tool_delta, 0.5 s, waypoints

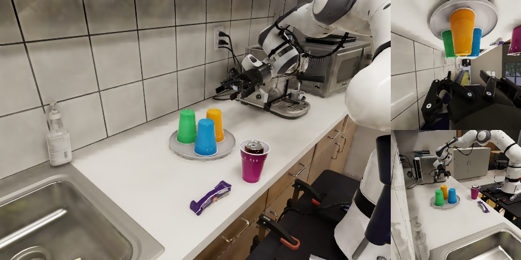R 107 343 966, -81 29 -51, 53 0 -85, 86. Camera 654, 0 46 89, 100 0 0

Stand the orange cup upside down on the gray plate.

done
